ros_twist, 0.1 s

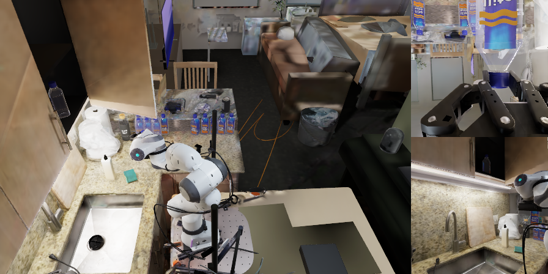R 254 -429 547, 3 -94 -35, 100 2 3, 29. Camera 17 964 1626, -7 -77 -63, -100 10 0

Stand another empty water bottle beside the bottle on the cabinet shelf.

twist: {linear: {x: 0.081, y: 0.067, z: 0.043}, angular: {x: -0.01, y: 0.01, z: 0.20}}
gripper: {position: 0.000}
